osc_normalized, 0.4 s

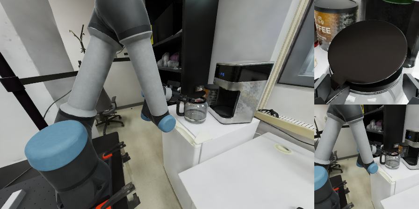R 572 170 170, 93 -3 -37, 0 -100 7, 85. Camera 162 -291 416, 35 84 -42, 91 -41 -7

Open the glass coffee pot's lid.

[0.034, 0.003, -0.008, -0.002, 0.007, 0.225, -0.99]
